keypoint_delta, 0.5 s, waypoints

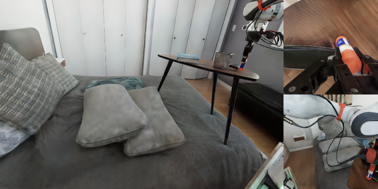R 677 183 950, 1 100 1, -67 1 -75, 27. Camera 239, 3 45 89, 100 -6 0

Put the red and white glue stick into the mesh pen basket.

R494381502482500477517499517
